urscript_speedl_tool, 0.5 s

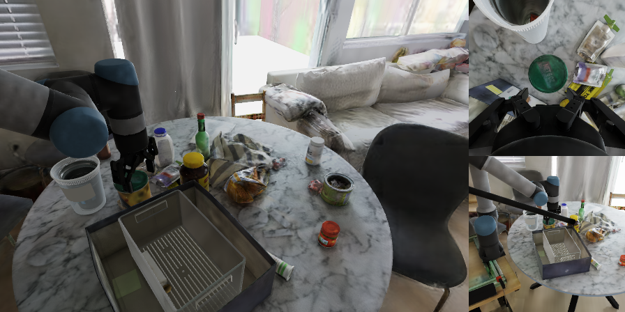R -238 445 530, -1 100 0, 35 1 94, 85. Camera 557, 1 57 82, 100 -2 0

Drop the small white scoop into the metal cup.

speedl(in_tool([0.018, 0.001, -0.048, 0.00, -0.01, 0.00]), a=5)
rq_move(121)
